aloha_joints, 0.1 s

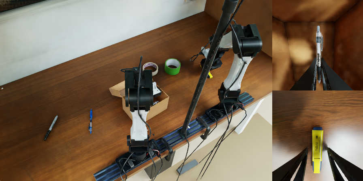R joints -27 94 42 -25 -4 -18, 268 -375 17, 24 -4 -97, -18 -98 -1, 49. L joints -29 92 45 -39 15 57, 207 84 36, -6 -27 -96, -99 -7 9, 10. Camera -395 496 1045, 55 -32 -77, -50 -86 0
[-0.506, 1.601, 0.792, -0.678, 0.263, 0.993, 0.11, -0.472, 1.642, 0.739, -0.436, -0.073, -0.320, 0.53]

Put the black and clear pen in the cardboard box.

[-0.505, 1.629, 0.797, -0.677, 0.252, 0.977, 0.00, -0.466, 1.647, 0.729, -0.424, -0.069, -0.304, 0.52]
